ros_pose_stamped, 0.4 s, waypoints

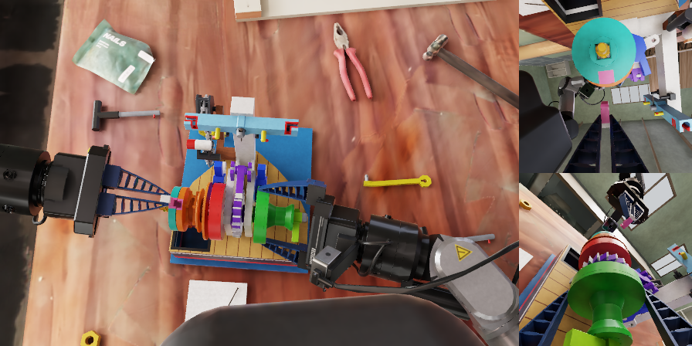R 314 -29 136, 35 92 -16, 64 -11 76, 90. L 326 118 218, -14 -95 -26, 97 -19 16, 10. Camera 134 -7 775, 37 -3 -93, -7 -100 0
right_pose: {position: {x: 0.3141, y: -0.0289, z: 0.1356}, orientation: {x: -0.382, y: -0.658, z: -0.640, w: 0.106}}
right_gripper: {position: 0.0899}
left_pose: {position: {x: 0.3258, y: 0.1183, z: 0.2178}, orientation: {x: 0.643, y: 0.468, z: -0.426, w: 0.431}}
left_gripper: {position: 0.0096}

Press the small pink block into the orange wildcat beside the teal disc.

right_gripper: {position: 0.0743}
left_pose: {position: {x: 0.3316, y: 0.1133, z: 0.2022}, orientation: {x: 0.614, y: 0.492, z: -0.446, w: 0.426}}
left_gripper: {position: 0.0000}
